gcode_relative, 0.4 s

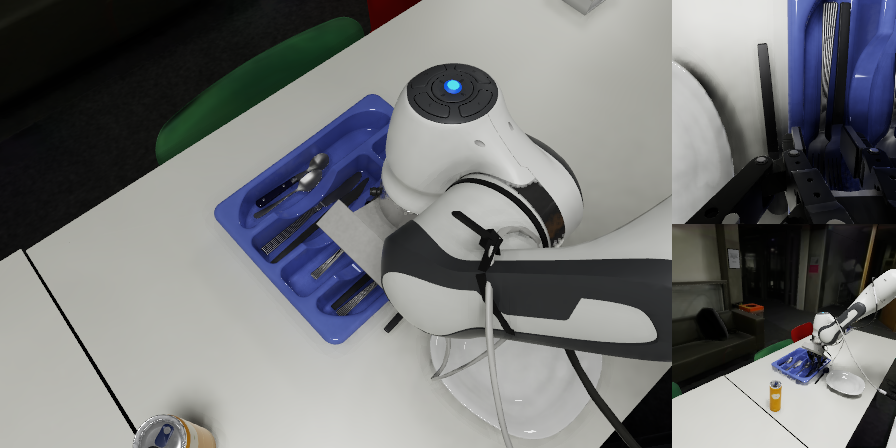R 615 12 77, 2 0 -100, 100 4 1, 32. Camera 463 258 728, 34 -29 -89, -66 -76 0

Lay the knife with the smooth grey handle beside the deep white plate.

G91 G1 X50.4 Y8.4 Z-3.6 A0.2 B0.2 C0.6 S25.7
